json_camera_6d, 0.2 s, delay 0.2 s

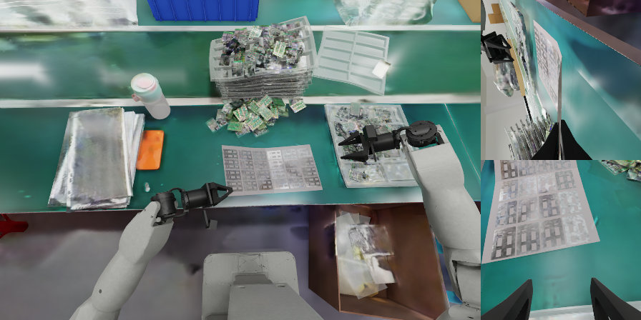R 371 -34 691, -81 20 55, 4 -92 39, 49. L -37 105 651, 87 -12 48, -41 35 84, 2. Camera 715, 2 -35 -94
{"right": {"position": [0.371, -0.034, 0.691], "rotation": [-0.589, -0.337, -0.735, 0.038, -0.919, 0.391], "gripper": 0.049}, "left": {"position": [-0.037, 0.105, 0.651], "rotation": [0.271, 0.928, -0.254, -0.410, 0.350, 0.842], "gripper": 0.002}}

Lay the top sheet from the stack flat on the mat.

{"right": {"position": [0.341, -0.057, 0.701], "rotation": [-0.604, -0.276, -0.747, -0.063, -0.918, 0.391], "gripper": 0.050}, "left": {"position": [-0.050, 0.113, 0.671], "rotation": [0.267, 0.931, -0.250, -0.463, 0.351, 0.814], "gripper": 0.000}}
